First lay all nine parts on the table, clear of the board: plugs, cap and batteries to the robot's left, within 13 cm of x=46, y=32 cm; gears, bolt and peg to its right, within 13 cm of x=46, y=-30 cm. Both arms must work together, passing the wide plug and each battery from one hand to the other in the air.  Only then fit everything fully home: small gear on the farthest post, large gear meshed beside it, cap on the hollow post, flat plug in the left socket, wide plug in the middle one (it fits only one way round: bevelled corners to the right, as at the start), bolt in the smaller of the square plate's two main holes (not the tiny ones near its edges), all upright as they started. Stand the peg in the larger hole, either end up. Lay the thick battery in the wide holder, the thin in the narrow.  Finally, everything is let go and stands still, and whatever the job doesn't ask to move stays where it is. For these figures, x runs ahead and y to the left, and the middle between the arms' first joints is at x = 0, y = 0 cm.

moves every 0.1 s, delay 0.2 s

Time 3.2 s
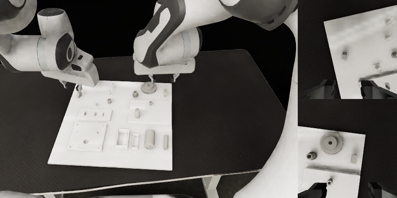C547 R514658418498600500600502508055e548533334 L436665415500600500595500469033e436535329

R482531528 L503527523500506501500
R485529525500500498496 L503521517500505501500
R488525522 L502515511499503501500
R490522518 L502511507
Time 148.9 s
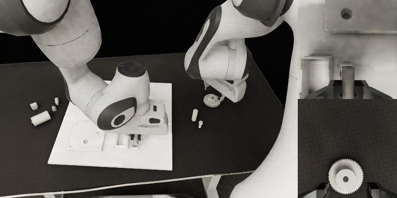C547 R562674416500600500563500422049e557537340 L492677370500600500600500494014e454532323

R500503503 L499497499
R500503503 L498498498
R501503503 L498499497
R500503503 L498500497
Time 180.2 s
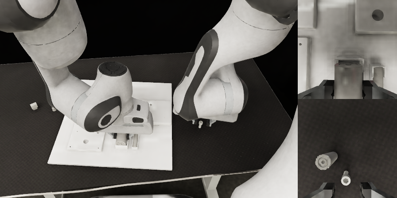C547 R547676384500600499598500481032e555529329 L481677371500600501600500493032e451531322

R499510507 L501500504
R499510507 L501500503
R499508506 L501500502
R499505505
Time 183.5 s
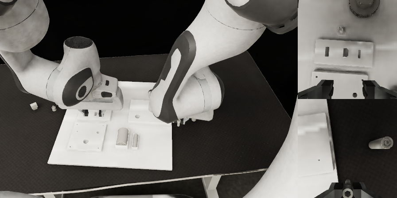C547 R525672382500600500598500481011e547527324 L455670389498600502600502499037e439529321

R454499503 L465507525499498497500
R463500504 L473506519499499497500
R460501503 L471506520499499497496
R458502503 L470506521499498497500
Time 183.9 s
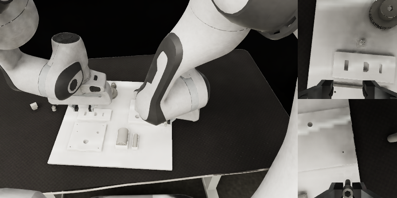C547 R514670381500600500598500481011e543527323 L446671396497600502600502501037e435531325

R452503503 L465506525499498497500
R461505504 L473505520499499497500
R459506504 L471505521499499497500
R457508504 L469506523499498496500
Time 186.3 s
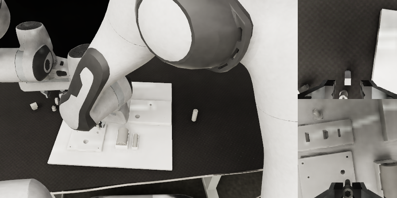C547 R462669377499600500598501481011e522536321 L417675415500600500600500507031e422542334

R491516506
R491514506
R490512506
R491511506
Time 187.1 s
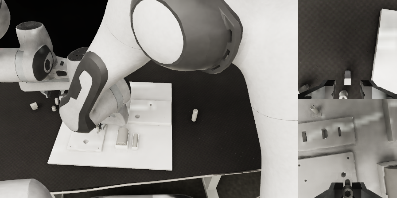C547 R461672377500600499598500481011e520538323 L417675415500600500600500507031e422542334

R498501501
R500498500
R501496500
R502496499
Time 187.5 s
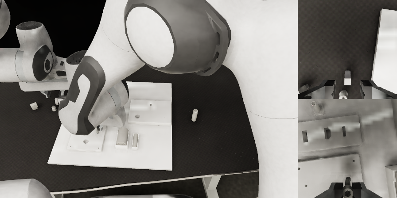C547 R459675378500600500598500481011e519540324 L417675415500600500600500507031e422542334

R502496499
R502497499
R502497499
R502497499
R502497499
R503497499
R503498498
R503499498
R504500498
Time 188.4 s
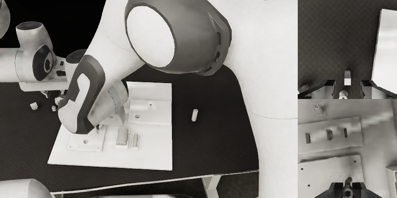C547 R459674378500600500598501481011e519540324 L417675415500600500600500507031e422542334

R503500498
R502500499
hold
hold
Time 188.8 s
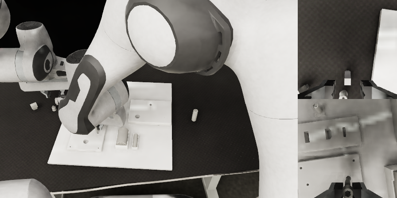C547 R459674378500600500598500481011e519540324 L417675415500600500600500507031e422542334

hold
R500502500
R500503500
R500504500
R500504500
R500505501
R499505501
R499505501
R498505501
R498505501
R498505501
R498505501
R498506501
R498506501
R498505502
R498504502
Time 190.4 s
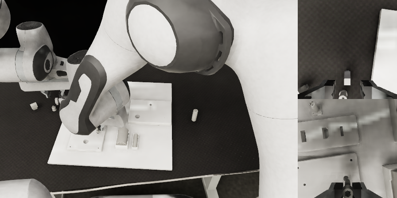C547 R460674377500600500598500481011e519540324 L417675415500600500600500506031e422542334

R498503502
R497502502
R498501502
R498501502
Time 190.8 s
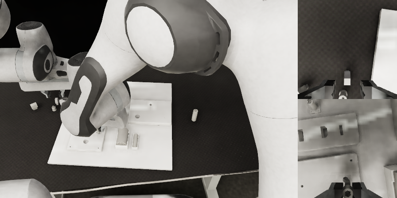C547 R460675377500600500598500481011e519540325 L417675415500600500600500506031e422542334

R498501502
R498501502
R498502502
R498502502
R499502501
R499502501 L500505500
R500502500 L500509500
R500503500 L499512500
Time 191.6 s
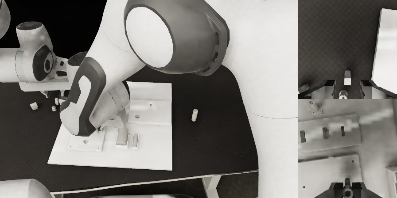C547 R460675378500600500598500481011e519541325 L417675415500600500600500506031e422542334

R500503500 L500512501
R500503500 L500514502
R500504500 L500516504
R500504500 L500516505
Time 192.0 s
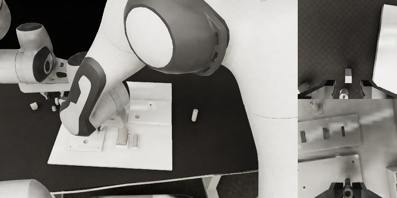C547 R459675378500600500598500481011e519541325 L417676414500600499600500506031e422542334

R500506500 L500516506
R500507500 L500515507
R500508500 L500513507
R500509500 L500512508
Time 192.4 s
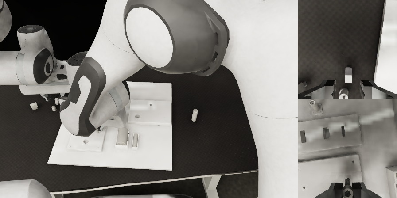C547 R459675378500600500598500481011e519541325 L417677413500600498600500506031e422542334

R500509500 L500511508
R500509500 L500511508
R500509500 L500510508
R500509500 L500510507
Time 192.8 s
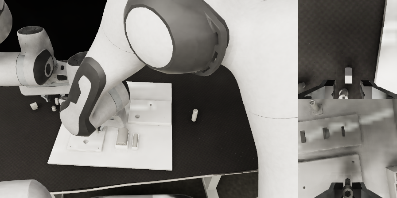C547 R459675378500600500598500481011e519541325 L417678413500600498600500506031e422543335

R500509500 L499507507
R500509500 L499504506
R500509500 L499501505
R500509500 L499499502
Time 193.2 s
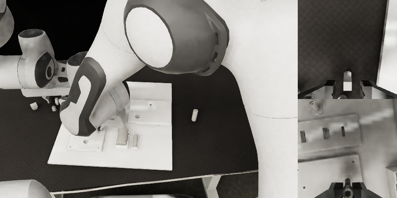C547 R459676378500600500598500481011e519541325 L417681414500600500600500507031e422544336

R500509500 L499498500
R500509500 L500498499
R500509499 L500498498
R500509499 L500498498
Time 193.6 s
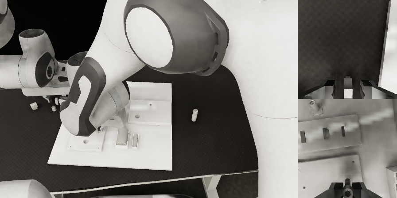C547 R459676378500600500598500481011e519541325 L417681415500600500600500507031e422545337

R500509500 L500498498
R500509499 L500498498
R500509499 L500498498
R500509499 L500498498
R500509499 L500498498
R500504499 L500498498
R500498499 L500498498
R500496499 L500498498
R500495499 L500498498
R500493499501500499490 L500498498
R500491499 L500498498
R500491499 L500498498
R501491499 L500498498
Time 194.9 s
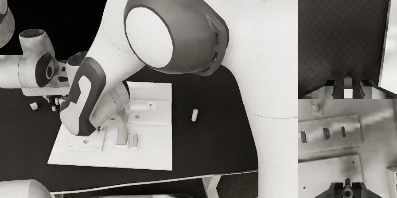C547 R459675378500600501598500482011e519541325 L417681415500600500600500507031e422545337

R501491499 L500498498
R501491498
R501491498
R501492498
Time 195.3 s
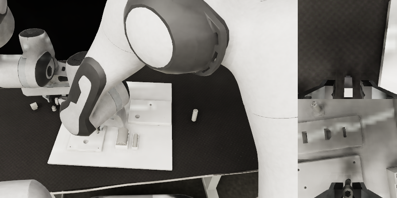C547 R459675378500600501598500482011e519541325 L417681415500600500600500507031e422545337

R502492498
R503492498
R503492499
R503494499
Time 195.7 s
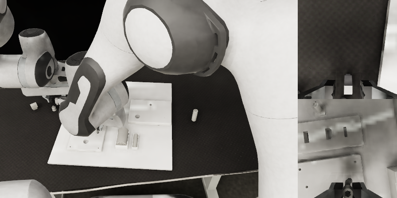C547 R459675378500600501598500481011e518541324 L417680415500600500600500507031e422545337

R503496498
R503499498
R503501497
R503502497
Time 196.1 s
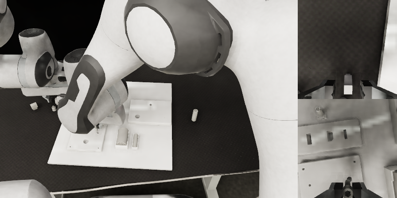C547 R459673379500600501598500481011e519540324 L417680415500600500600500507031e422545337

R502501498
hold
hold
hold
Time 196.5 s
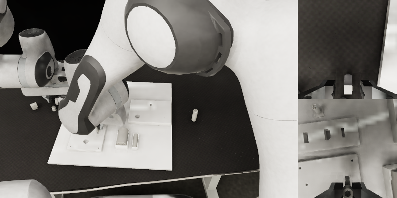C547 R460673378501600501598499481011e519539323 L417680415500600500600500507031e422545337

hold
hold
hold
hold
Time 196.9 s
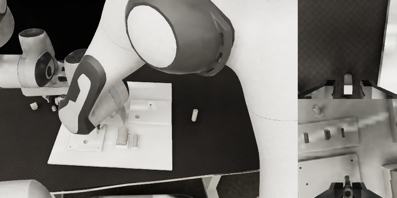C547 R460673378501600501598499481011e519539323 L417680415500600500600500507031e422545337

R500503500
R500504500
R500505500
R499505501
R499505501
R499506501
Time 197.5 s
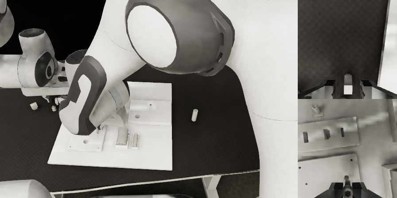C547 R460673378501600501598500481011e519539323 L417680415500600500600500507031e422545337

R499506501
R499506501
R498506502
R498506502
R498507502
R498507502
R498506502
R498504502
R497503503
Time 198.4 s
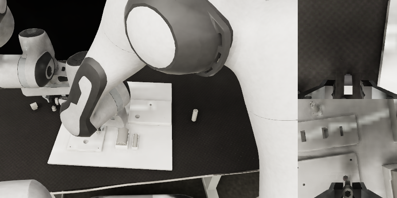C547 R460674377500600501598500481011e519540324 L417680415500600500600500507031e422545337

R497502503
R497502503
R497502503
R498502502
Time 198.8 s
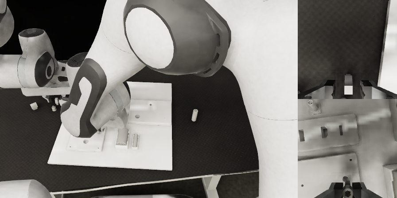C547 R460675377500600501598500481011e518540324 L417680415500600500600500507031e422545337

R499501501
R500501501
hold
hold
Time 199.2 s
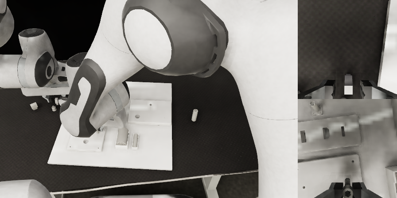C547 R459675378500600501598500481011e518541324 L417680415500600500600500507031e422545337

hold
R501501500
R501502500
hold
R500502500
R501503500
R500504500
R500505500
R500507500
R500508500
R500509500
R500509500
R500509500
R500509500
R500509500
R500509500
R500509500
R500509499
R500509499
R500509499
R500509499
R500509499
R500509499
R500509499
R500504499
R500498499
R500497499
R500495499
R500492500501500500490
R500490500
R500490500
R500491499
R500491498
R500491498
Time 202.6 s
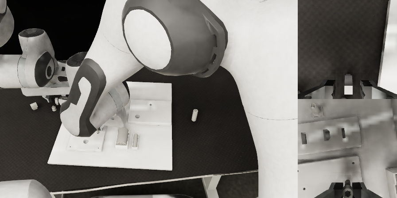C547 R459675379500600502598500481011e518541324 L417680415500600500600500507031e422545337

R500491498
R501492498
R502493497
R503496497
R504498496
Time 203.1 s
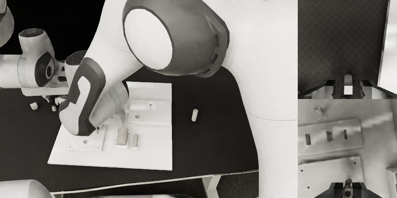C547 R459674379500600503598501481011e518540324 L417680415500600500600500507031e422545337

R504500497
R503501497
R502501498
hold
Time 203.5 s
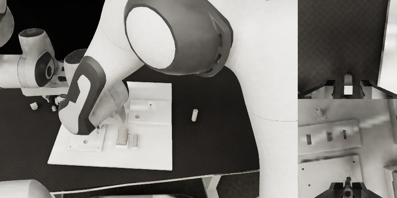C547 R459673378500600502598500481011e519539323 L417680415500600500600500507031e422545337

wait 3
R499502501501500500490
R500505502
R500506502
R499507502
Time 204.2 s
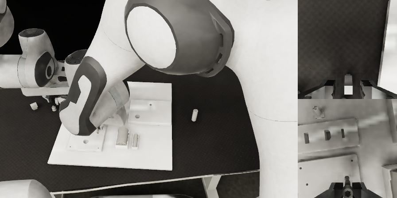C547 R460673378501600502598500481011e519539323 L417680415500600500600500507031e422545337

R499507502
R498507502
R498507502
R498507502
R498507502
R498508502
R498508502
R498507502
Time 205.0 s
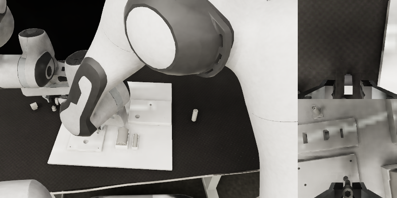C547 R460673378501600502598499481011e519539323 L417680415500600500600500507031e422545337

R498506502
R498503502
R498501503
R497500503
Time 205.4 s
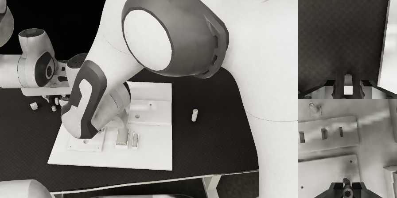C547 R460675378501600503598500481011e518540323 L417680415500600500600500507031e422545337

R498500503
R498501502
hold
hold
hold
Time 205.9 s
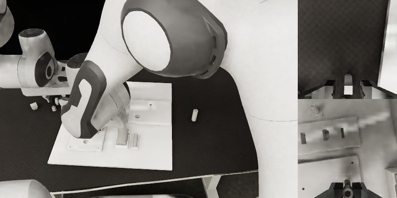C547 R460675378500600503598500481011e518541324 L417680415500600500600500507031e422545337

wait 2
R500502499
hold
R500502499
R500503499
R500504499
R500505499
R500507499
R500508500
R500509500
R500509500
R500509500
R500509500
R500509500
R500509500
R500509500
R500509500
R500509500
R500509500
R500509500
R500509500
R500509500
R500509500
R500504499
R500499499
R500497499
R500495499
R500492499
R500490498
R500490498
R500490498
R501491499
R502491499
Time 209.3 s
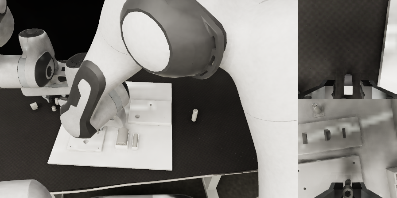C547 R459675378500600503598500481011e518541324 L417680415500600500600500507032e422545337

R502491499
R502492499
R502493498
R503496498
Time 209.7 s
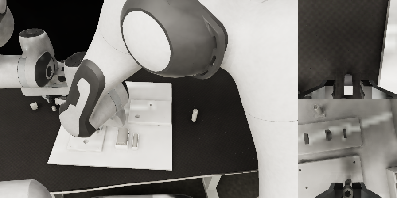C547 R459674379501600503598500481011e518540323 L417680415500600500600500507032e422545337

R503499498
R503501497
R503502497
R502501498
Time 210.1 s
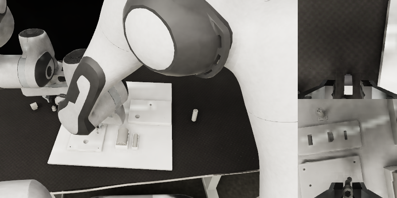C547 R459673379501600503598500481011e518539323 L417680415500600500600500507032e422545337

hold
hold
hold
hold
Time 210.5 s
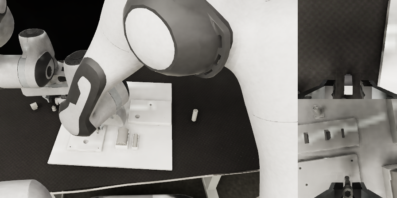C547 R460673378501600502598499481011e519539323 L417680415500600500600500507032e422545337

hold
hold
hold
R500503501
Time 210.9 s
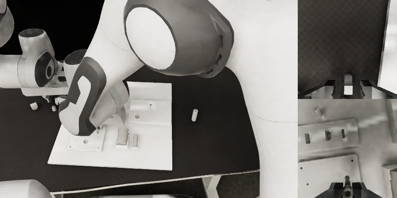C547 R460673378501600503598500481011e519539323 L417680415500600500600500507032e422545337

R500504501
R500505501
R499505501
R499506502
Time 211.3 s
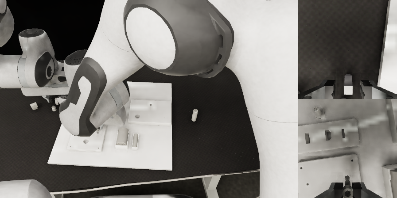C547 R460673378501600503598500481011e519539323 L417680415500600500600500507032e422545337

R499506502
R499507502
R499507502
R499507502
R499507502
R498507502
R498507502
R498507502
R498505503
R497503503
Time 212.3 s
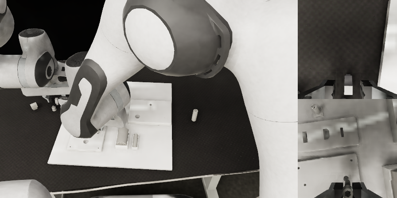C547 R460674377501600503598500481011e518540323 L417680415500600500600500507032e422545337

R497501503
R497500503
R498500502
hold
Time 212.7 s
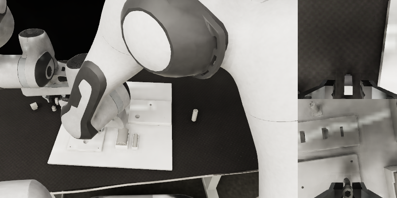C547 R460675378501600503598500481011e518540323 L417680415500600500600500507032e422545337

hold
hold
hold
R501501499
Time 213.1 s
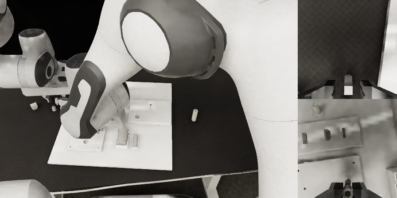C547 R459675378500600503598500481011e518541324 L417680415500600500600500507032e422545337

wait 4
R501502499
R501503499
R501503499
R501505499
R501506499
R501507499
R501509499
R501509499
R501508499
R501508499
R501508499
R501508499
R501508499
R501508499
R501508499
R501508499
R501508499
R501508499
R501508499
R501508499
R500504499
R500499499
R500497499
R500495499
R501492499
R501490499501500500490
R501490499
R501490499
R501490499
R501490499
R501490499
R501491498
R502493497
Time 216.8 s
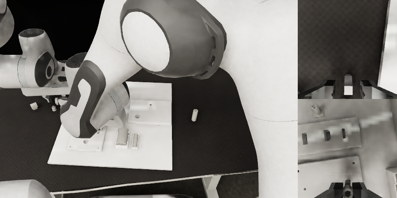C547 R459675379500600503598500481011e518541324 L417680415500600500600500507032e422545337

R503496496
R503499496
R502501497
R501501499
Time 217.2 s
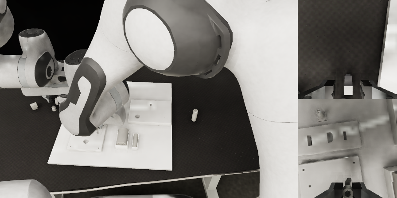C547 R459673379500600504598501481011e518539323 L417680415500600500600500507032e422545337

hold
hold
hold
hold
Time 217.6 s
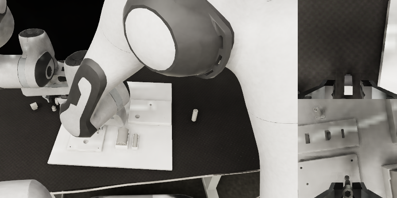C547 R460673378501600504598500481011e518539322 L417680415500600500600500507032e422545337

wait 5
R499502501
R500504501
R500505501
R499506501
R499506501
R500507502
R499508501
R499508501
R499508501
R499509501
R499509501
R499508502
R499507502
R499504502
R498501503
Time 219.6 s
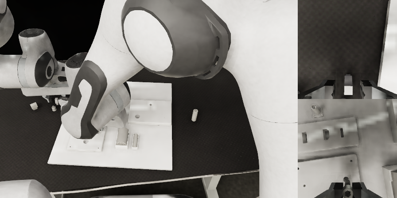C547 R460675378501600504598500481011e518540323 L417680415500600500600500507032e422545337

R498499503
R498499503
R499500502
hold
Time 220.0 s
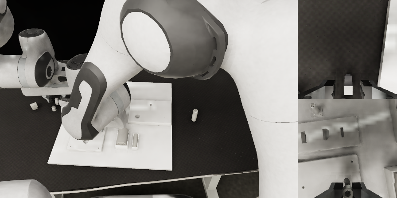C547 R460675378500600504598501481011e518540323 L417680415500600500600500507032e422545337

R501501500
R501501500
hold
R501501500
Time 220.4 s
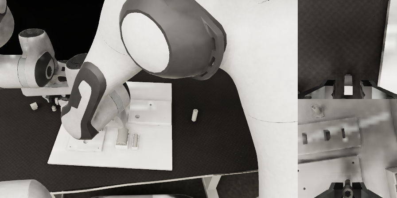C547 R460675378500600504598501481011e517541323 L417680415500600500600500507032e422545337

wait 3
R500501500
hold
R500502500
R500503500
R500505500
R500506500
R500507500
R500508500
R500508500
R500508500
R500508500
R500508500
R500508500
R500506500
hold
hold
